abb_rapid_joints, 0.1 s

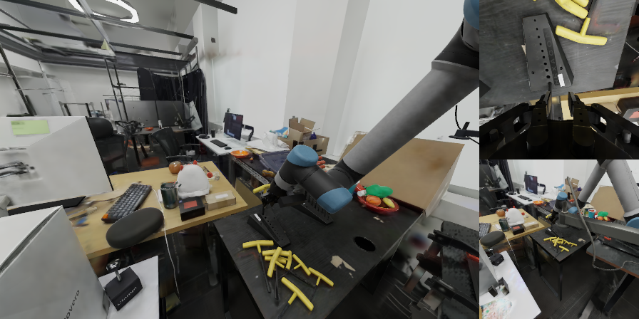R joints -182 -50 114 -180 -95 199, 651 89 170, 44 -11 -89, 36 93 7, 27. Camera 332 527 568, 71 -61 -36, -65 -76 1
MoveAbsJ [-182.0,-49.8,113.6,-180.4,-95.4,198.9], vmax, fine, tool0;
g_MoveTo 26.9;

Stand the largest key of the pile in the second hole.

MoveAbsJ [-181.3,-48.3,100.0,-146.3,-88.6,207.5], vmax, fine, tool0;
g_MoveTo 26.7;
